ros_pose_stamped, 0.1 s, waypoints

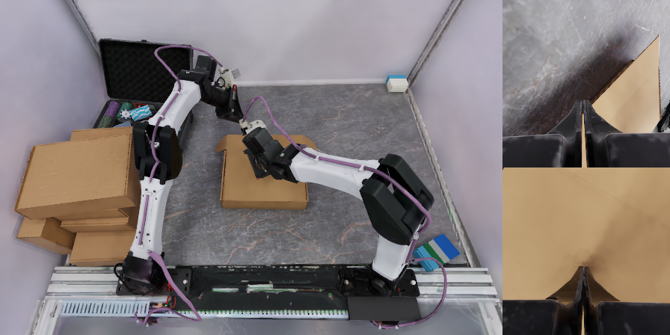R 328 13 80, 59 28 -76, 44 -90 2, 0. L 503 67 95, 16 -71 -68, -32 -69 65, 0. Camera -110 12 852, 49 3 -87, 1 -100 -3
right_pose: {position: {x: 0.3283, y: 0.0135, z: 0.0803}, orientation: {x: -0.912, y: -0.217, z: -0.340, w: 0.070}}
right_gripper: {position: 0.0000}
left_pose: {position: {x: 0.5031, y: 0.0670, z: 0.0955}, orientation: {x: 0.909, y: -0.118, z: 0.137, w: 0.375}}
left_gripper: {position: 0.0000}

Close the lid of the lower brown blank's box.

right_pose: {position: {x: 0.3342, y: 0.0136, z: 0.0765}, orientation: {x: -0.920, y: -0.204, z: -0.329, w: 0.065}}
left_pose: {position: {x: 0.5017, y: 0.0657, z: 0.0917}, orientation: {x: 0.910, y: -0.112, z: 0.134, w: 0.376}}
